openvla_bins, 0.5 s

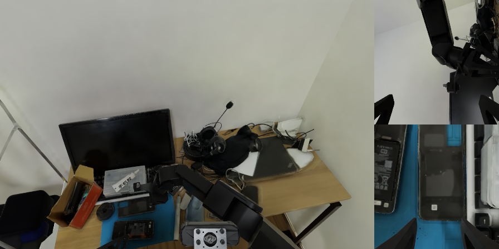R -148 314 933, -43 68 60, -18 -71 68, 48. L -218 386 740, 67 -69 26, 0 35 94, 94. Camera 946, -1 -69 -72

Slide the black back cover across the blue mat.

126 129 127 128 128 128 122 128 128 128 128 128 128 240
